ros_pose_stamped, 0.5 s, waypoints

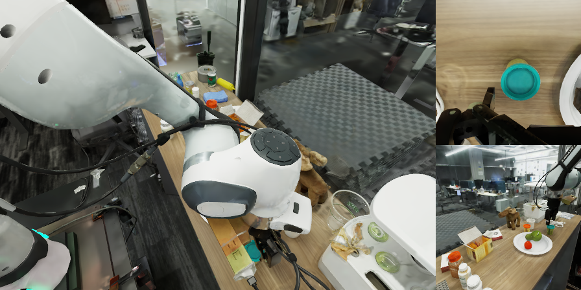R 512 -214 87, 1 -1 -100, -1 100 -1, 83. Camera 342 -364 644, 31 62 -72, 89 -45 0
pose: {position: {x: 0.5124, y: -0.2140, z: 0.0873}, orientation: {x: -0.004, y: 1.000, z: -0.004, w: 0.006}}
gripper: {position: 0.0826}

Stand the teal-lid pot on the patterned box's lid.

pose: {position: {x: 0.5127, y: -0.2224, z: 0.0728}, orientation: {x: -0.007, y: 1.000, z: 0.000, w: -0.003}}
gripper: {position: 0.0824}
